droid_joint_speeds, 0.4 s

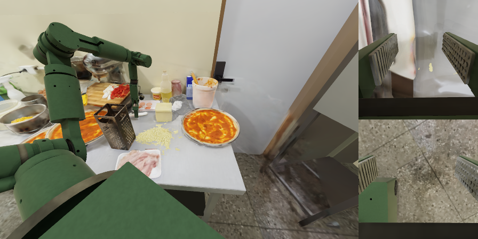R joints 122 -85 71 133 16 -145 -151, 371 -435 -85, 30 -1 -95, 1 -100 1, 85. L joints -61 57 93 -79 -145 74 51, 482 652 35, -10 9 -99, -69 -72 0, 54. Torso joints 25. Base. Head 35 38. Camera 99 34 504, 64 45 -62, 57 -82 -1

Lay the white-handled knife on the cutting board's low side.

[0.00, 0.00, 0.00, 0.00, 0.00, 0.00, 0.00, 0.00, 0.02, 0.00, -0.02, 0.07, 0.00, 0.05, 0.03, 0.34, 0.000, 0.000, 0.000, 0.000, 0.00, 0.00]
